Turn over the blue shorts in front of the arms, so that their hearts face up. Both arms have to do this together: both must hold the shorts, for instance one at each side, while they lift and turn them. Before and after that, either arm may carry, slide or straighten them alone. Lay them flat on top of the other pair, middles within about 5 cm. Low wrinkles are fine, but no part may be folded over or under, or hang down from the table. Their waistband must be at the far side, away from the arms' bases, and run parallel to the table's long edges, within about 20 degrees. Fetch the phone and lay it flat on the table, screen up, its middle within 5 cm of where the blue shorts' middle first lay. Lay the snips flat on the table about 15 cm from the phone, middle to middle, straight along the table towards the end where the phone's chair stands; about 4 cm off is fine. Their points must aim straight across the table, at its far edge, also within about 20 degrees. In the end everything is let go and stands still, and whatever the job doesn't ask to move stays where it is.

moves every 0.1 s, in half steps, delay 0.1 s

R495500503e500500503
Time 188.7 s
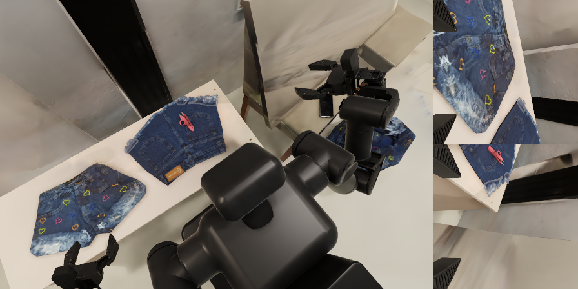C572 R572695378432558545554498584108e615709290 L392732242480559578597502523108e484712172

R478496510504494498500e501498514
R452492519508486497500e502496528
R427486527511478496500e503494545
R403482530515474495500e504490556
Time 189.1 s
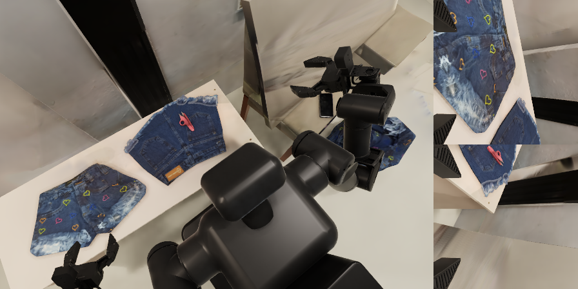C572 R566694381430558543549494587108e616709294 L392732242480559578597502523108e484712172

R383480528518470494500e503486566
R364478520521466494500e502482574
R352478509521464494500e501474578
R344480494521462494500e502468584
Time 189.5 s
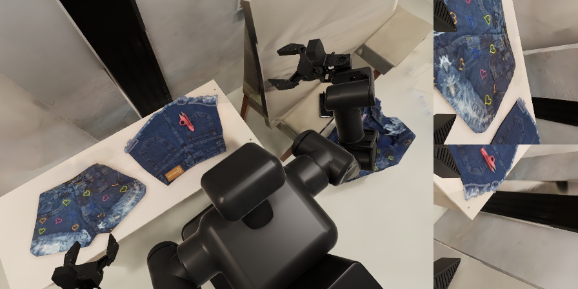C572 R541690387424555536529480593108e616705307 L392732242480559578597502523108e484712172

R341486479521462494500e499460584
R344496463518462494500e499454581
R352508448517464493500e499446578
R369522440514470493500e500440574
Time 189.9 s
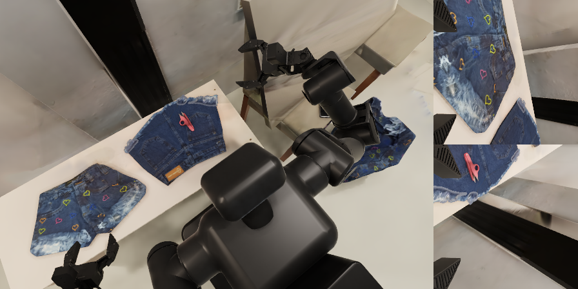C572 R505688381418553522501464593108e617695325 L392732242480559578597502523108e484712172

R390536434509474492500e500436564
R412550437505478491500e500432558
R435560444504484490500e501430551
R461568453499492489500e503430542
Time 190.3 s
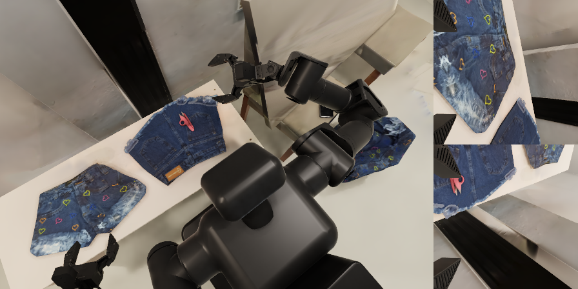C572 R487695370418555513487459590108e617684336 L392732242480559578597502523108e484712172

R482572463498498487500e504432535
R498574477498504487500e503434527
R512570489498506487500e504438520
R524566500498510487500e504446514
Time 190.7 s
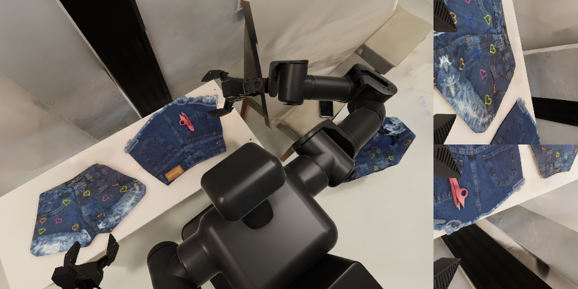C572 R484709364422561513485461591108e618671343 L392732242480559578597502523108e484712172

R529556506498512487500e505454510
R530544508498510490500e503462505
R523530510500508494500e504472501
R516522506500504494500e502484501
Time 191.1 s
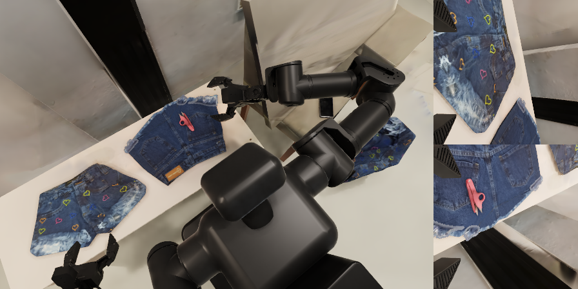C572 R489718365428567518489463592108e619662345 L392732242480559578597502523108e484712172

R509512502e499494502
R502500504
hold
hold
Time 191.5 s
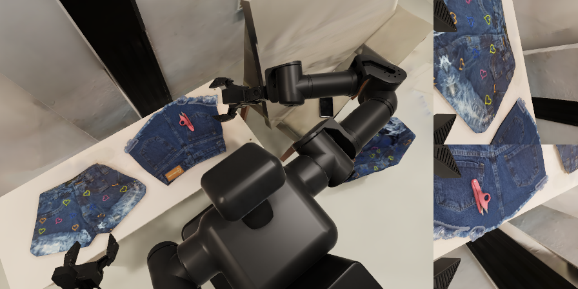C572 R490720365429568519489464593108e619660345 L392732242480559578597502523108e484712172

hold
R497500500497502503500e500504500
R487498500493506508500e496512502
R473496495485512514500e490524505
R458490493480518520500e483534507
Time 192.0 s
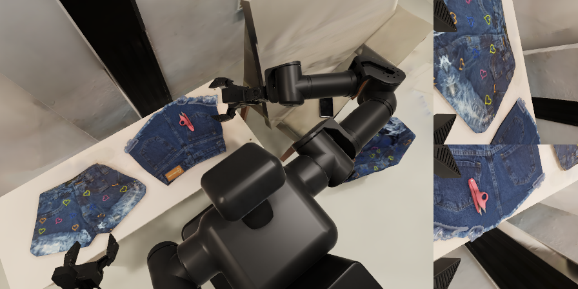C572 R488720365427566519494467594108e618662345 L392732242480559578597502523108e484712172

R447486494475522523500e477542509
R438486492469524526500e467546514
R430486492465528525500e456548517
R428496488462530520500e443546523
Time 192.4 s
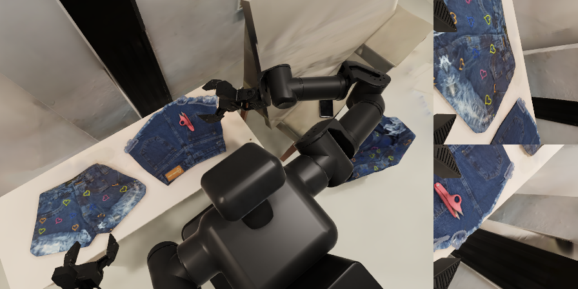C572 R476718364420556520518491598108e611672347 L392732242480559578597502523108e484712172

R427502484461530514500e434542527
R432516478461530506500e424534530
R438528470460530497500e416522533
R448542465464528487500e409510535
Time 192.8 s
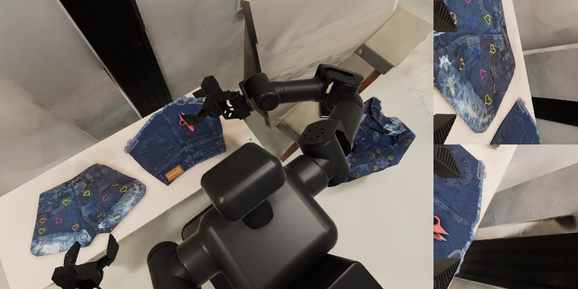C572 R464721360421558523539518590108e600678352 L392732242480559578597502523108e484712172

R466556463470524477500e407498534
R483558464478522468500e409486532
R502560470485520463500e410476528
R517554478491518461500e418468524
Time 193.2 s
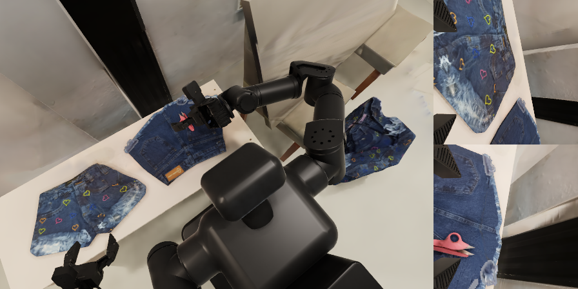C572 R460733353439576522560526576108e582678358 L392732242480559578597502523108e484712172

R533550489497518458500e428466519
R538538499501514462500e437464514
R537526506505512467500e451466511
R532516509505510476500e465474507
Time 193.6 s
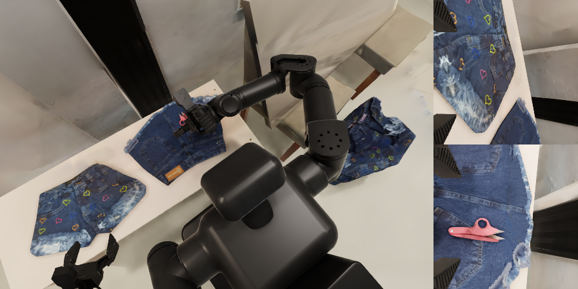C572 R467744351467591526574508566108e568672362 L392732242480559578597502523108e484712172

R519506506503504487500e480482504
R509500505502502494500e493492502
R502498504
hold
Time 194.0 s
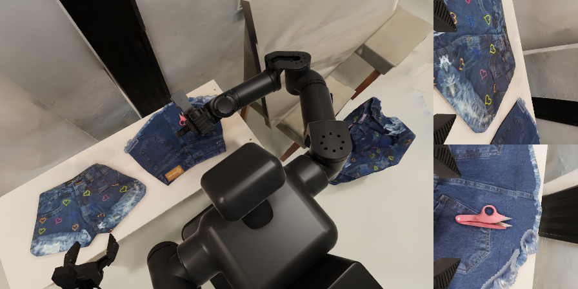C572 R471745352476593529577500564108e564669362 L392732242480559578597502523108e484712172

hold
hold
R496510505500500500460
R494520510500500500460
R495528512500500500460
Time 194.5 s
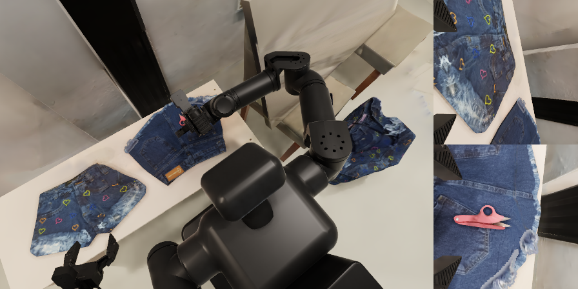C572 R470746353476593529577500564096e563670362 L392732242480559578597502523108e484712172

R498530509500500500460
R499530507500498497473
R498528506500498497484e489494501
R496524507500500500493e492494501
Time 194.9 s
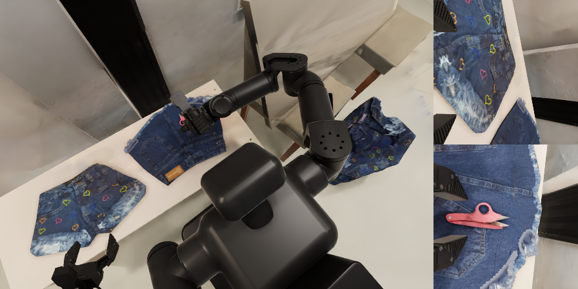C572 R469751355476593529577500564050e562671362 L392732242480559578597502523108e484712172

R496520510
R496516510
R499514504
R502510501500500500462
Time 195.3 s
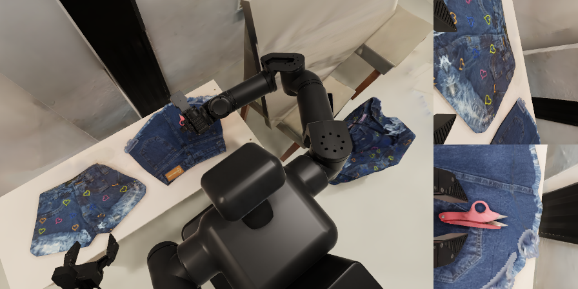C572 R468755357476593529577500564046e561670362 L392732242480559578597502523108e484712172

R501506498500498500462
R501504498500498500472
R503502500500500500489
R503502500500500497493
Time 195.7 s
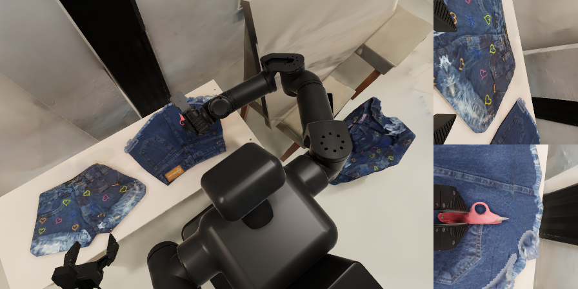C572 R468755356475593529577500564016e561671362 L392732242480559578597502523108e484712172

R503502500500500497493
R501502498500500500493
R501490498
R503478500
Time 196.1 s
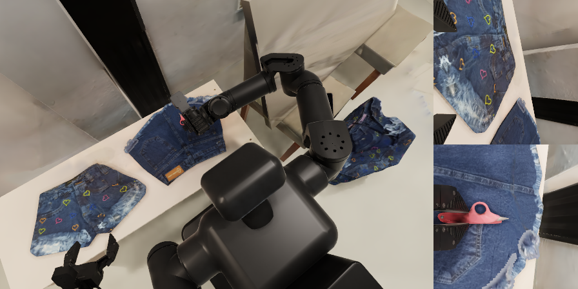C572 R468755356476593529577500564016e561670362 L392732242480559578597502523108e484712172

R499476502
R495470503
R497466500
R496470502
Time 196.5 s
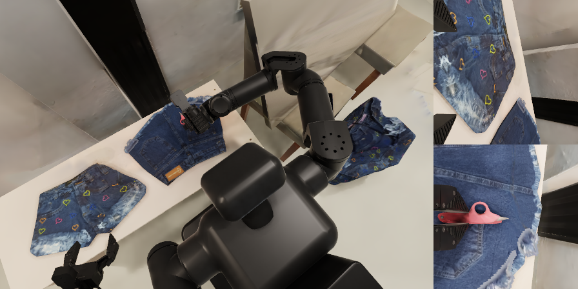C572 R469751356476593529577500564016e562669362 L392732242480559578597502523108e484712172

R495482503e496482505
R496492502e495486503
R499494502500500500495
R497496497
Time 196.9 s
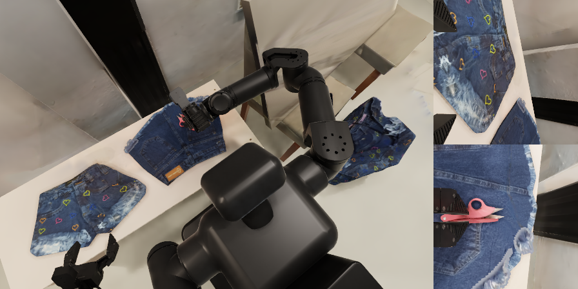C572 R469749357476593529577500564009e562667363 L392732242480559578597502523108e484712172

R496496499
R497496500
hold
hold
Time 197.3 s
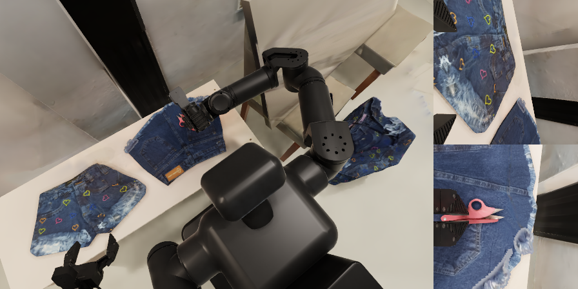C572 R468748357476593529577500564008e561666363 L392732242480559578597502523108e484712172

hold
R498500499500500500540
R498500499500500500540
R500500500500500500532
R500500500500500500515
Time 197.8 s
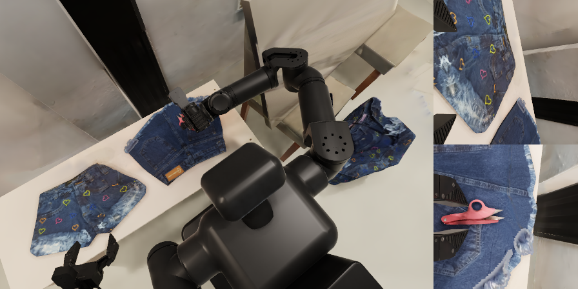C572 R468748356476593528577500564039e561666363 L392732242480559578597502523108e484712172

R500500500500500500506
hold
hold
hold
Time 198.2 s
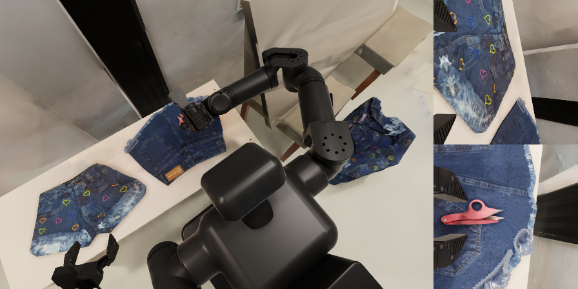C572 R468748356476593528577500564049e561666363 L392732242480559578597502523108e484712172

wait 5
R501508498500494500500
R501514498500490500500
R505522504501486498500
R505526504501484498500
R506526502501484498500
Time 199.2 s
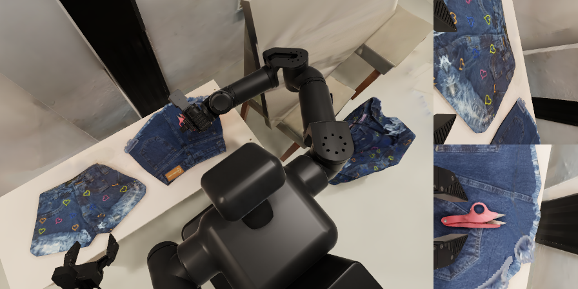C572 R468751355473593526571500571049e562666363 L392732242480559578597502523108e484712172

R503516503500490500500
R503514505502494501500
R500516506503494500500
R503516503
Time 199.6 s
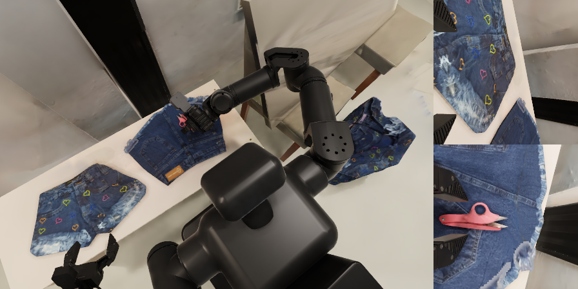C572 R468755356471593524565500576049e563666363 L392732242480559578597502523108e484712172

R502510501
R500508500
R501508498500500500460
R501506498500498500460
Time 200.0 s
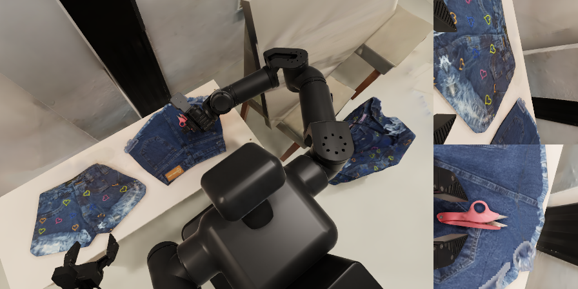C572 R468756356471593525565500576045e562666363 L392732242480559578597502523108e484712172

R501504498498500499468
R503504500498500499486
R503504500500500500493
R503502500500500500493
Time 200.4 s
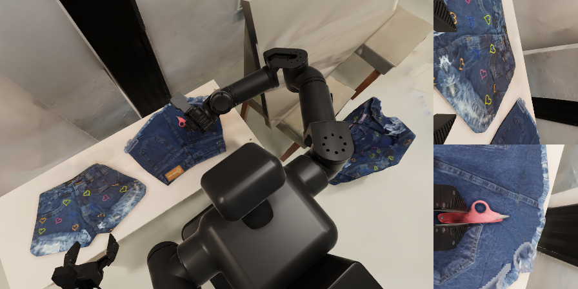C572 R468756356471593524564500577016e562667363 L392732242480559578597502523108e484712172

R503502500500500500493
R501490498
R501478498
R498474499
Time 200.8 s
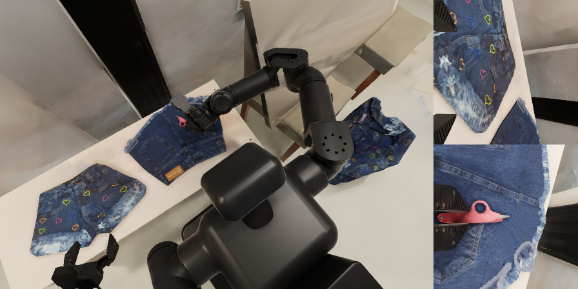C572 R469756356472593524564500577016e563666363 L392732242480559578597502523108e484712172

R495468503
R496466502
R495470503
R495482503
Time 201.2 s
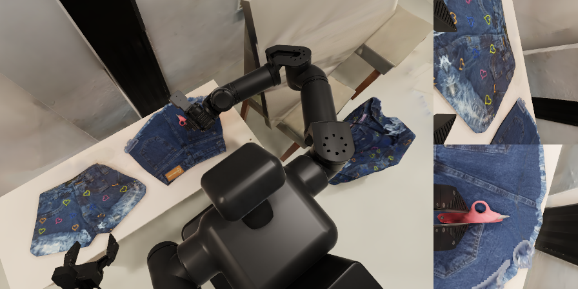C572 R469751356472593524564500577016e563664364 L392732242480559578597502523108e484712172

R497490503
R497494503
R496494502
R496494502
R496494502
R496494502
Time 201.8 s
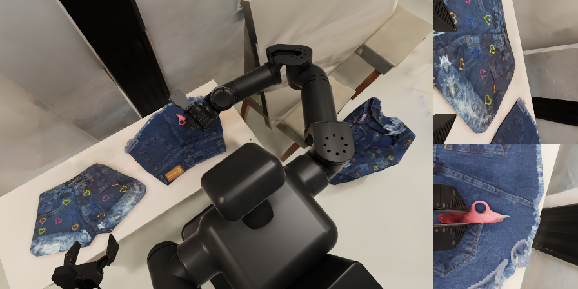C572 R469750356471593524564500577016e564664364 L392732242480559578597502523108e484712172

hold
hold
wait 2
R512502508501500498490e507494501
R543504529507500495490e529482504
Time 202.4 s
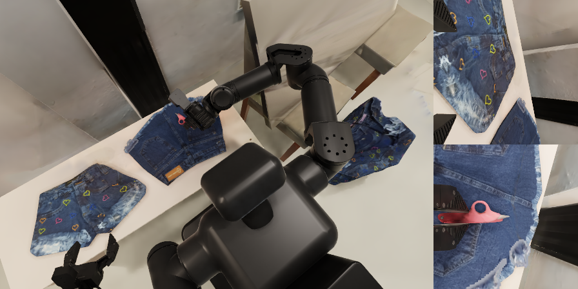C572 R469749357471593525564500577016e566662364 L392732242480559578597502523108e484712172

R586506553513500491490e559466506
R625506566518502489490e585456502
R652506563515504489490e609450494
R666506543509506489490e625454481
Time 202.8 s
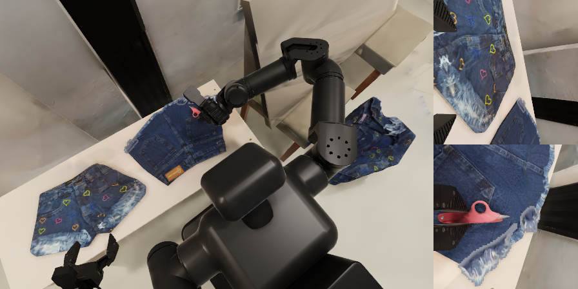C572 R488750367477591533564489576016e577657364 L392732242480559578597502523108e484712172

R663504514502508494490e631464465
R643506478496510499490e630480451
R614506448490510505490e619498442
R575504425485508511490e603512439
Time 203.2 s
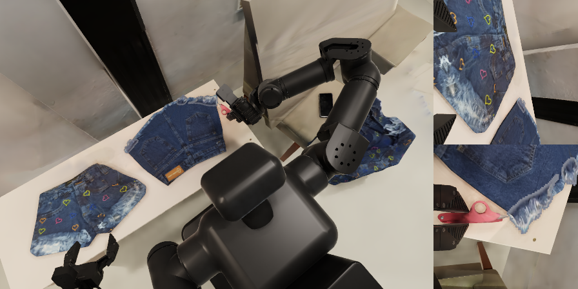C572 R518752367482592535568486572016e602651357 L392732242480559578597502523108e484712172

R542500420485508514490e581520443
R518496433488506514490e558522455
R505496454492502509490e533516471
R500498482e513506488
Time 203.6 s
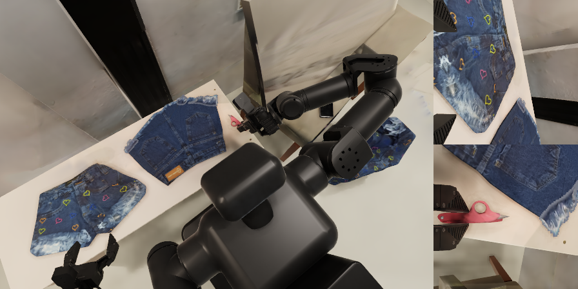C572 R527751353475593528572498570016e617654347 L392732242480559578597502523108e484712172

R500500494
hold
hold
hold
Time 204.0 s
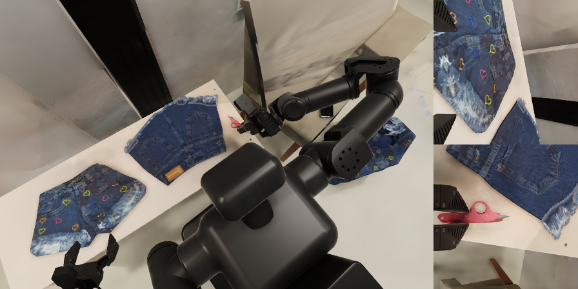C572 R526751352474593527572499570016e618655346 L392732242480559578597502523108e484712172

R501514498
R500526500
R504522498
R505522497
R501526498
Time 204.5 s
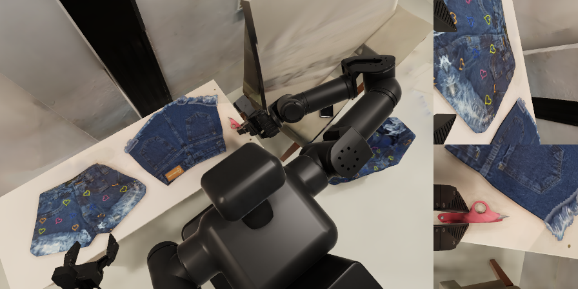C572 R526754352474593527572500570016e617654347 L392732242480559578597502523108e484712172

R503528497
R504520498
R504512498
R503506500500500500524
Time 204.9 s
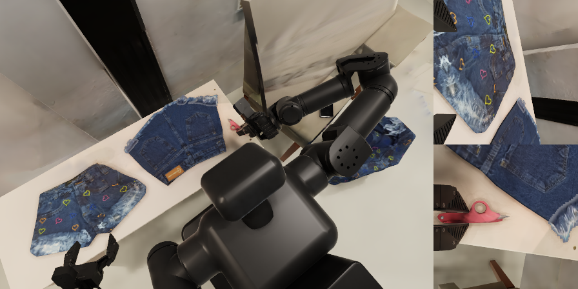C572 R526758352474593527572500570016e614654349 L392732242480559578597502523108e484712172

R501502498500500500524
R503502500500500500520
R503502500498500499508
hold
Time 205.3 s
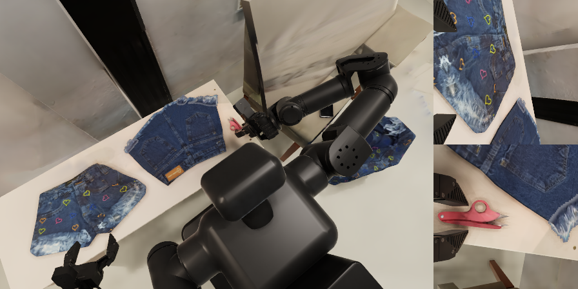C572 R526758352474593527572500570037e614654349 L392732242480559578597502523108e484712172

hold
hold
hold
R501488498500500500517
R505478494500500500517
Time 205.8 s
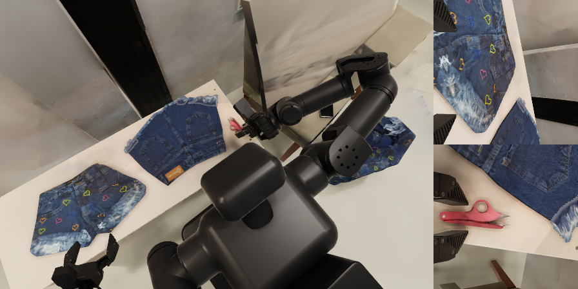C572 R527758352474593527571500570040e615654349 L392732242480559578597502523108e484712172

R505472491500502503513
R502476494500502503505
R504476495
R505472494
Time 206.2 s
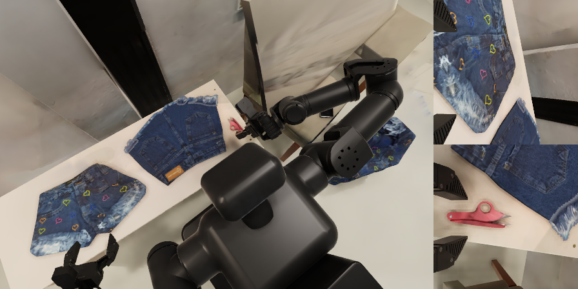C572 R528754350474593527572500570054e619656345 L392732242480559578597502523108e484712172

R505470494
R502474494
R500486497
R498496499
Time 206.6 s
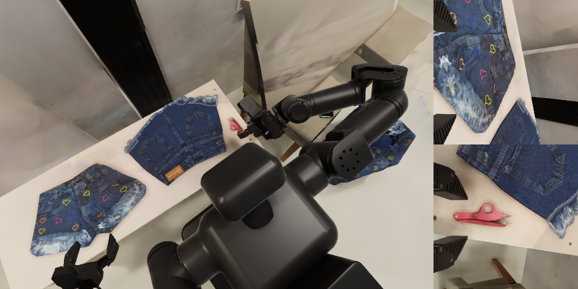C572 R529749349474593527572500570054e623657341 L392732242480559578597502523108e484712172

hold
hold
R496498505500498500500e497498503
R488498516504492501500e493494508
R477498536510486504500e488490514
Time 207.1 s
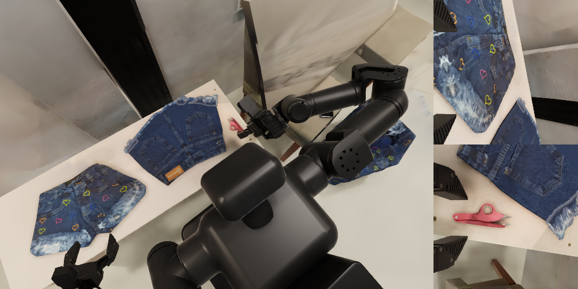C572 R528749350473592527571500571054e623657341 L392732242480559578597502523108e484712172

R468500549512480505500e483488520
R459500560513472503500e475486526
R451496569516468503500e467484532
R441494571517464502500e461488535
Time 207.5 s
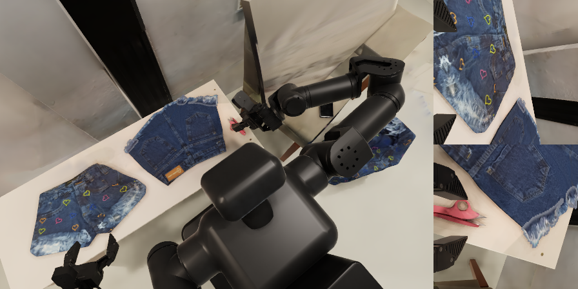C572 R520748360465589529557496582054e619655345 L392732242480559578597502523108e484712172

R436494571516460500500e456492536
R430494566513458500500e450498536
R432496560511460496500e446502535
R432494557508464494500e440508536
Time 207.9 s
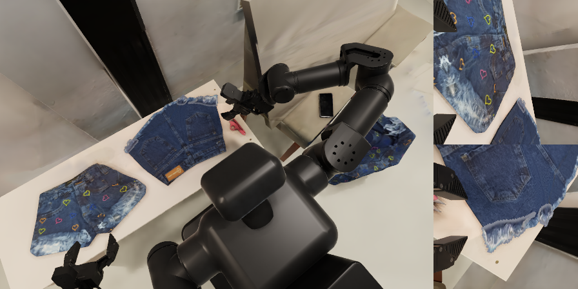C572 R507747374455586526530487594054e610653353 L392732242480559578597502523108e484712172

R431496552504466493500e440516533
R435496544500470494500e441522528
R442498540497478495500e443528523
R450500533494484492500e445532518
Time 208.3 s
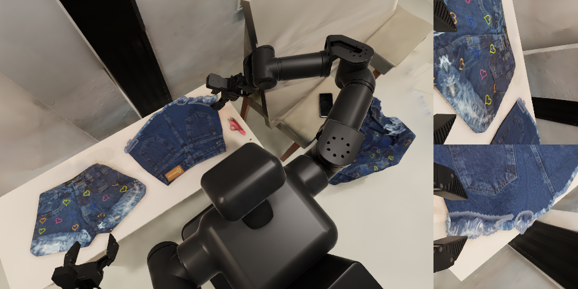C572 R493746384454587517505484599054e598656359 L392732242480559578597502523108e484712172

R458500524490488494500e449534514
R466500518488492495500e455534509
R476504516488498495500e462534504
R482506508487500497500e466532502
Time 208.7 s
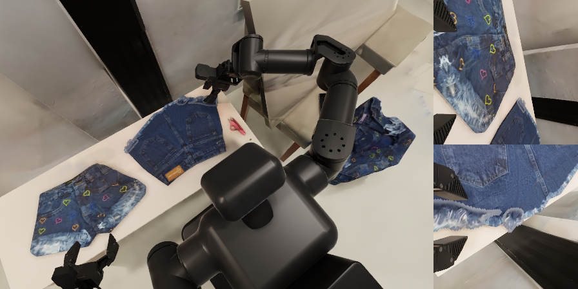C572 R485745389458590507496491600054e588662361 L392732242480559578597502523108e484712172

R486506504486502498500e476526500
R493506502489502498500e482520500
R496504502493500499500e490514499
R498504499e496506499
